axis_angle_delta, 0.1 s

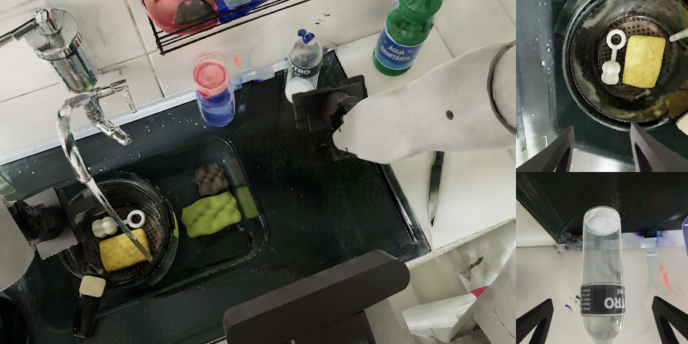R 511 -210 269, 71 -6 -71, 9 100 0, 89. L 455 307 231, 24 -13 -96, -97 -7 -23, 49. Camera 135 63 1125, 30 -12 -95, -36 -93 0

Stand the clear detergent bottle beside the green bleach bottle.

right position: 1.3 -0.1 -0.2; rotation: -0.12 0.98 0.17 0.3; gripper: 9.0
left position: 0.0 0.0 0.0; gripper: 5.0
